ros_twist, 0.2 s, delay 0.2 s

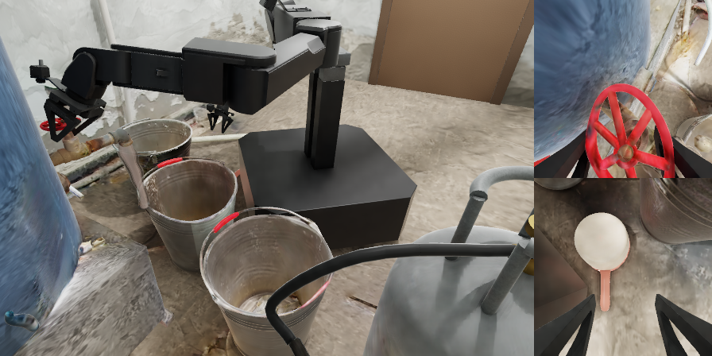R 390 -304 270, 32 37 -87, 76 -65 0, 59. L 731 404 632, 57 6 -82, -25 -94 -24, 57. Base. Camera 426 1118 956, -15 -81 -56, -98 19 0

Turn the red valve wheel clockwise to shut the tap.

right_twist: {linear: {x: 0.000, y: 0.000, z: 0.000}, angular: {x: 0.00, y: 0.00, z: 0.00}}
right_gripper: {position: 0.060}
left_twist: {linear: {x: -0.003, y: -0.005, z: -0.003}, angular: {x: 0.33, y: 0.37, z: -0.57}}
left_gripper: {position: 0.053}
cmd_vel: {linear: {x: 0.000, y: 0.000}, angular: {z: 0.00}}
